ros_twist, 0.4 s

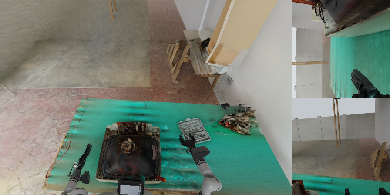R 423 -321 361, 92 27 -28, 27 -96 -3, 62. L 341 443 73, 94 3 -35, -35 -1 -94, 22. Camera -59 -62 1310, 65 3 -76, 6 -100 2

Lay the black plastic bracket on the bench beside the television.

right_twist: {linear: {x: 0.000, y: 0.000, z: 0.000}, angular: {x: 0.00, y: 0.00, z: 0.00}}
right_gripper: {position: 0.062}
left_twist: {linear: {x: -0.001, y: 0.003, z: -0.049}, angular: {x: 0.00, y: -0.01, z: 0.01}}
left_gripper: {position: 0.000}
